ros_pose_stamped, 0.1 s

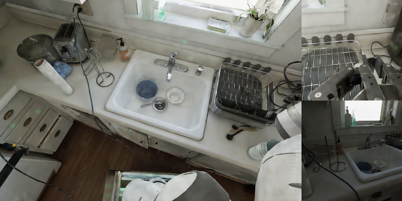R 389 -539 328, 80 -43 -43, -46 -89 3, 18. Camera 97 35 815, 45 2 -89, 4 -100 0
pose: {position: {x: 0.3888, y: -0.5389, z: 0.3285}, orientation: {x: 0.823, y: -0.191, z: 0.516, w: 0.139}}
gripper: {position: 0.0178}

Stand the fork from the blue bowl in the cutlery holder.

pose: {position: {x: 0.3848, y: -0.5447, z: 0.2866}, orientation: {x: 0.824, y: -0.190, z: 0.515, w: 0.138}}
gripper: {position: 0.0000}
